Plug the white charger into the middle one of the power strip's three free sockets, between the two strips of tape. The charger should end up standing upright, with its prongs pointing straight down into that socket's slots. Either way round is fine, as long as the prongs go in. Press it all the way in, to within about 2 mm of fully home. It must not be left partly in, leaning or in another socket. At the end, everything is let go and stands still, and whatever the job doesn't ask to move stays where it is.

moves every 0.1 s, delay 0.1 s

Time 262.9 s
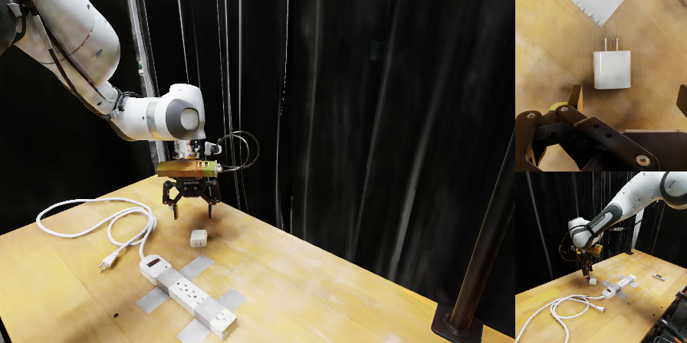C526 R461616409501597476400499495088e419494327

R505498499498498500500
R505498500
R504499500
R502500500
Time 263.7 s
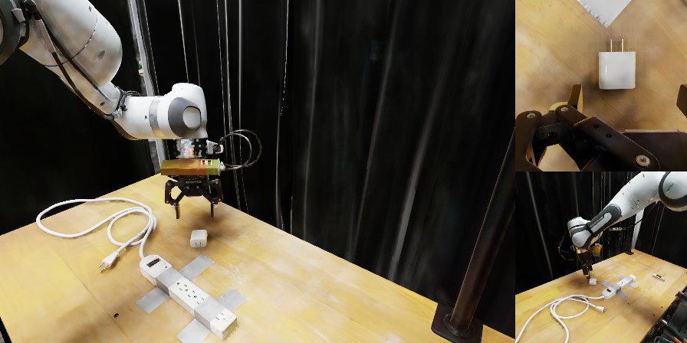C526 R462615409501597474400499493088e419495328

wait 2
R502506497500499500485
R504513494500499500485
R504520493500498500487
R503525494
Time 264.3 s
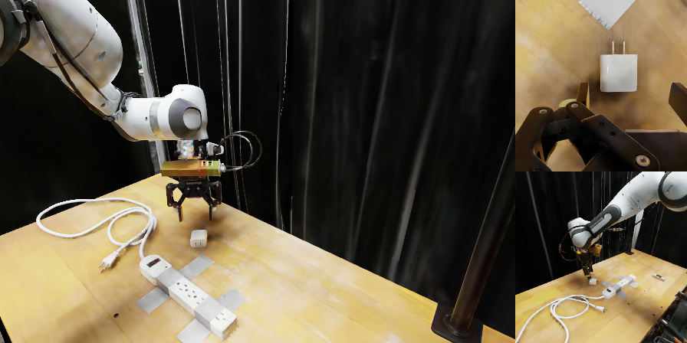C526 R463617407502596473400499492073e420496328

R502520498
R502519501
R502517503
R502515504
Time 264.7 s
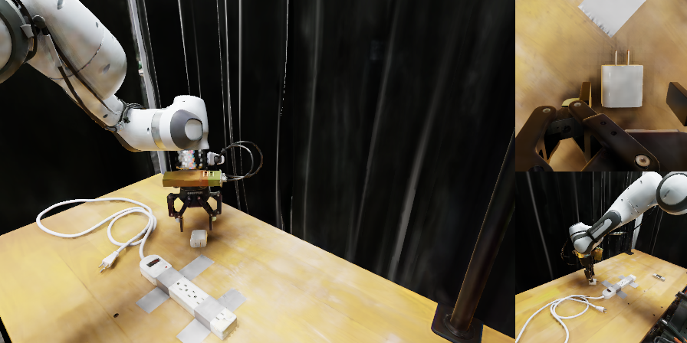C526 R463622405502596472400499491073e420498328

R502515505
R502511505
R502510506
R502510506
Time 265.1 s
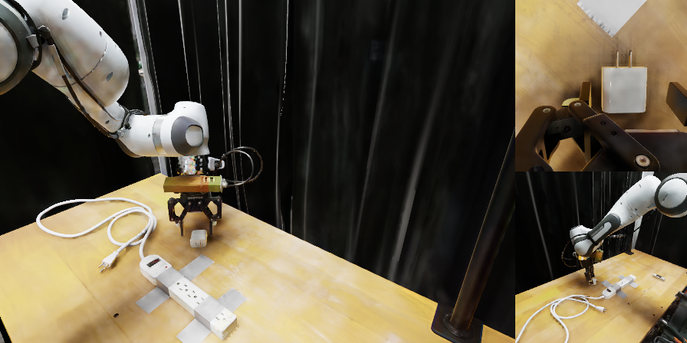C526 R463626405501596472400499491073e420500329

R502511506
R502511505
R502510505
R502507505
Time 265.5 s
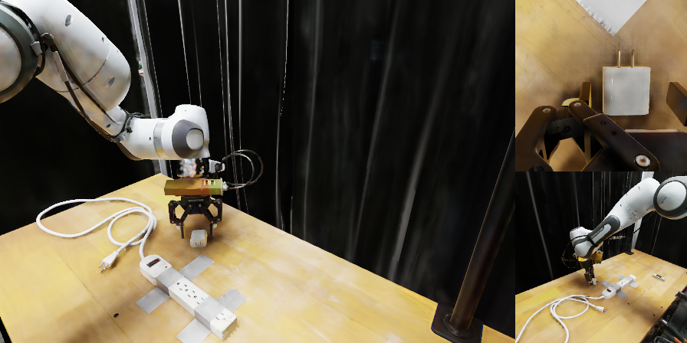C526 R463628405501596472400499491073e421502329

R502505505
R502504506
R502503505
R501503504
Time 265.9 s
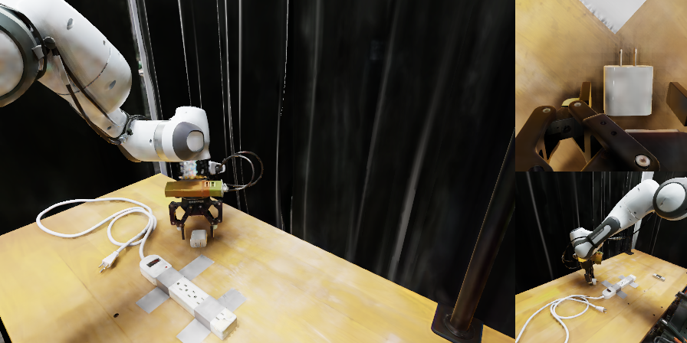C526 R463629406501596473400499491073e421503329

R501502502
hold
hold
hold
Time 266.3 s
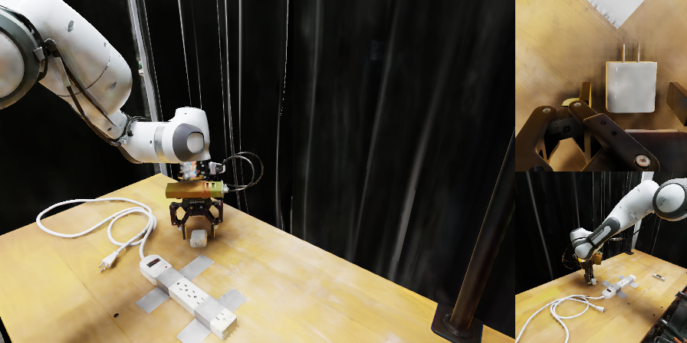C526 R464629406502597474400500491073e421503329

hold
R499500500500500500460
R499500500500500500460
R499500500500500500460
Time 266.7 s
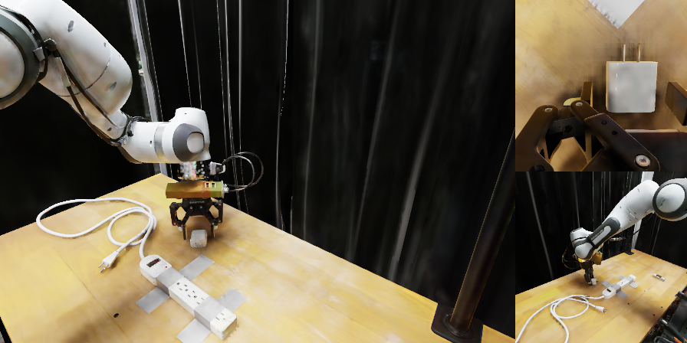C526 R464630406502597474400500491066e421503329

R499500500500500500460
R499500500500500500460
R499500500500500500460
R499500499500500500460
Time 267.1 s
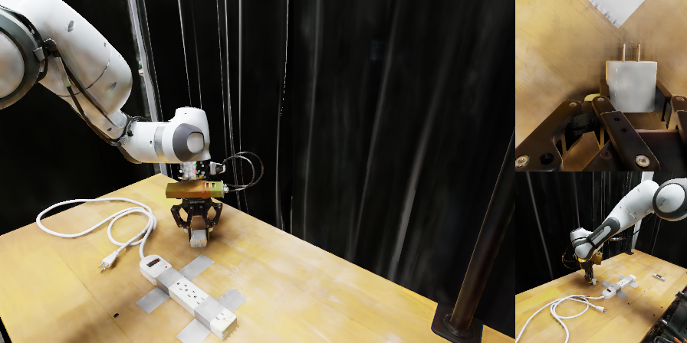C526 R464629406502597474400500491042e421503329

R499500499500500500460
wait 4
R499490499500501500490
R499480499
R500477499500510500490
R500475499499518500490
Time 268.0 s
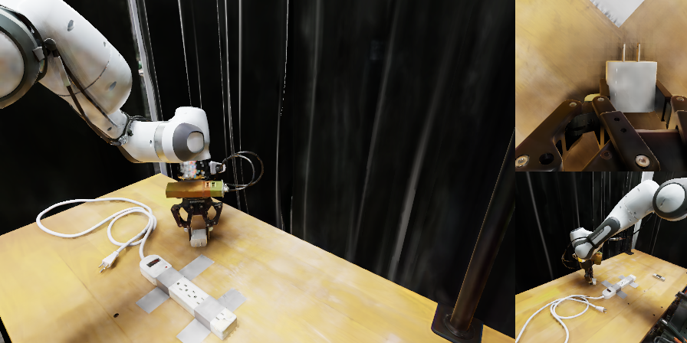C526 R464629407502597475400500491042e421503329

R498479496499525501490
R498484495498529502490
R499489495498531502490
R499491496499531502490
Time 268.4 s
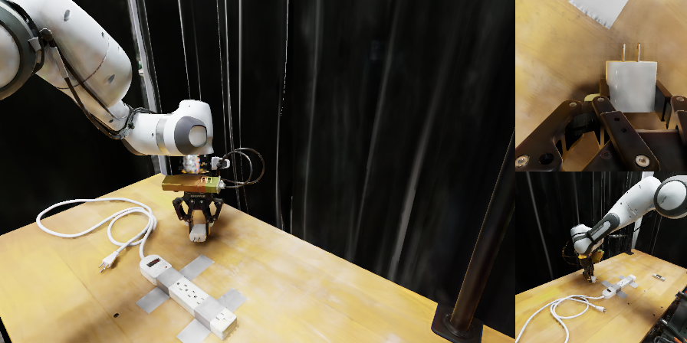C526 R464625407497597475401501515042e421501329

R499492498499531502490
R498493498499531502490
R498493498499531502490
R498494499498532502490
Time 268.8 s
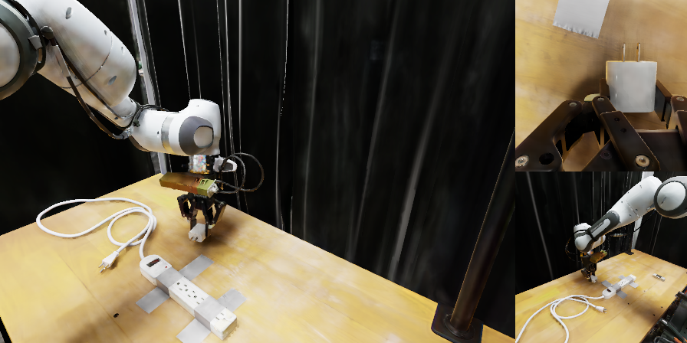C526 R465624406492597477408501539042e422501328

R498494499498532502490
R498494499499531503490
R497494499499531503490
R498494499499531503490
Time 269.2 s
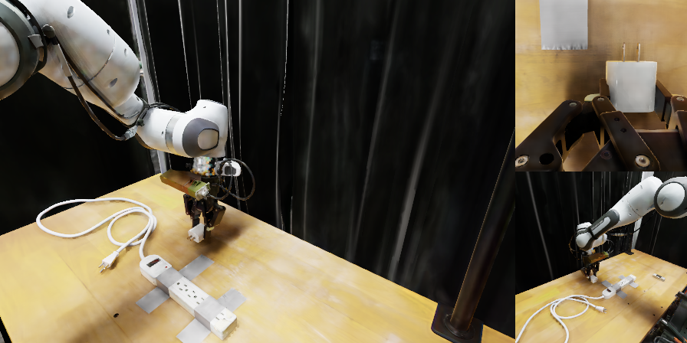C526 R465624406484597481425501566042e423501327

R498494499499531502490
R498494500500531502490
R497494500500531502490
R496494498500531502490
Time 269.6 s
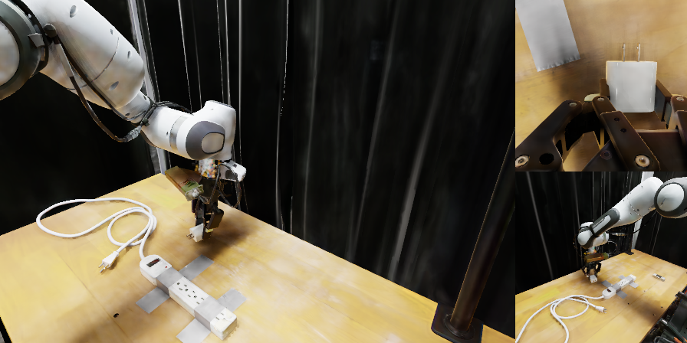C526 R466625407480597485444501583042e424501326

R495493496500531502490
R495491494500531502490
R494489493499532502490
R493488493499532502490
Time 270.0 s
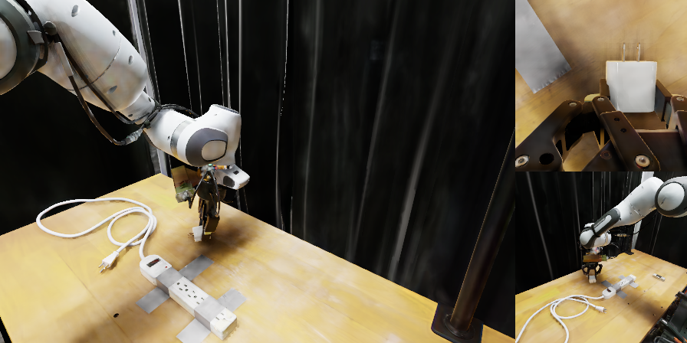C526 R466626407477597493469500595042e425500326

R493488493499531502490
R493488492499531502490
R493488492499531503490
R492488492500531503490
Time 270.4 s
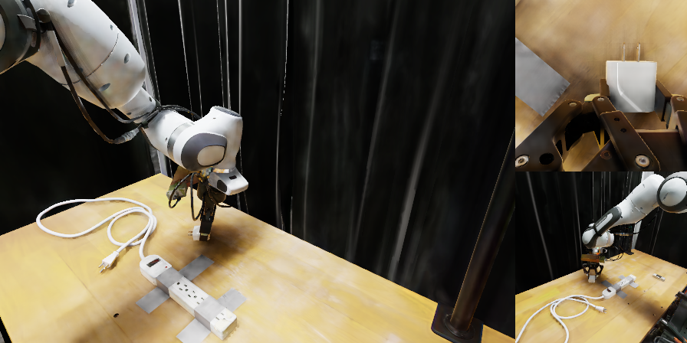C526 R467626407476597501501500600042e425496324

R492489492500531503490
R492490492499531502490
R492495491499526502490
R492499492499520502490
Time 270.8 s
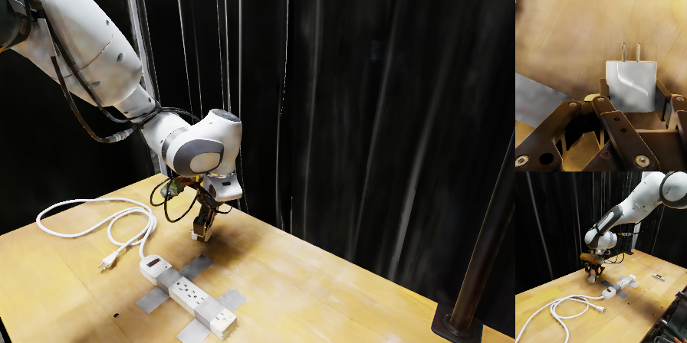C526 R467626407477597508528499596042e425493324

R492501493499516502490
R492500495499512502490
R493499496499509502490
R494500498500506502490
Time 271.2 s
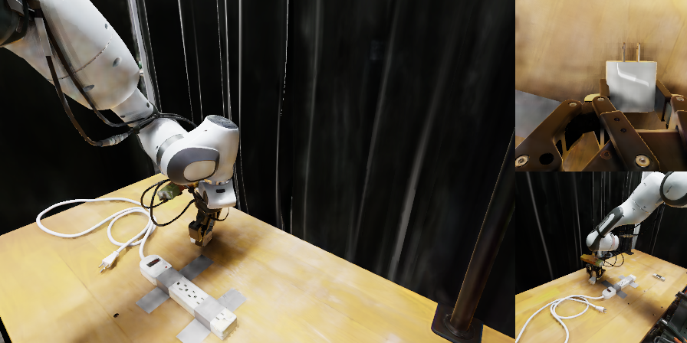C526 R466629405478597510538499593042e424493324

R495500499500505502490
R495500499500505502490
R495500499500504502490
R496501500500504502490
